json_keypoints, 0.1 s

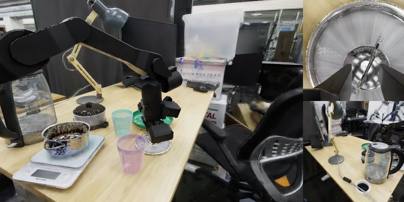R 499 -197 31, 19 0 -98, -74 -66 -14, 22. Camera 76 -378 316, 86 39 -33, 43 -90 3
{"arm": {"points": [475.7, -196.4, 148.5, 514.3, -183.1, 33.7, 482.8, -210.9, 27.7]}}

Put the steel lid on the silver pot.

{"arm": {"points": [476.2, -196.8, 142.2, 515.6, -182.7, 27.6, 483.0, -211.5, 21.3]}}
